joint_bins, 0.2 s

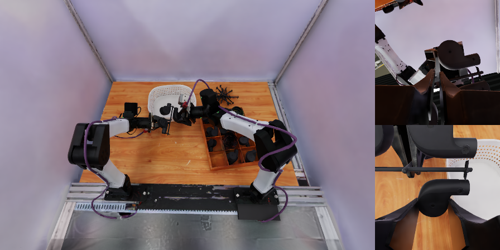R joints 35 104 68 9 -44 -28, 340 63 166, 13 93 -33, 99 -8 14, 40. L joints -2 97 46 -2 69 -108, 317 121 159, 17 -94 -29, 94 7 32, 4. Camera -110 -2 853, 51 3 -86, 2 -100 -2

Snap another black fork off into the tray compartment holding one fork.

123 130 121 135 122 124 0 128 129 129 126 129 131 0
